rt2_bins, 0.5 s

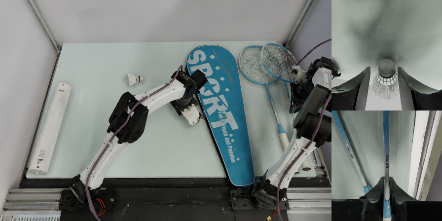R 347 -494 48, 20 1 -98, -8 -100 -3, 7. L 424 -20 23, 29 6 -95, -56 82 -12, 42. Camera -183 3 947, 51 2 -86, 0 -100 -2

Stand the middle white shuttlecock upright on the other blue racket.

0 129 129 127 130 128 128 255 127 129 127 128 128 128 143
